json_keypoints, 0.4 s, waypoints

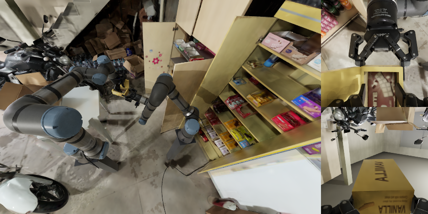R 434 99 432, 45 86 22, -88 47 -2, 79. L 437 109 466, 8 -23 -97, -87 46 -18, 55. Camera -324 -13 1188, 57 -20 -80, -21 -97 10
{"right": {"points": [379.5, -5.1, 405.6, 477.8, 75.5, 432.4, 389.9, 121.9, 430.9]}, "left": {"points": [427.0, 135.6, 582.3, 404.4, 125.6, 459.1, 469.5, 91.6, 472.5]}}

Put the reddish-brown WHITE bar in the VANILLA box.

{"right": {"points": [379.6, -5.2, 405.6, 470.0, 79.5, 432.3, 397.8, 117.6, 431.1]}, "left": {"points": [421.5, 141.7, 617.7, 398.7, 131.7, 494.5, 464.3, 97.5, 508.1]}}
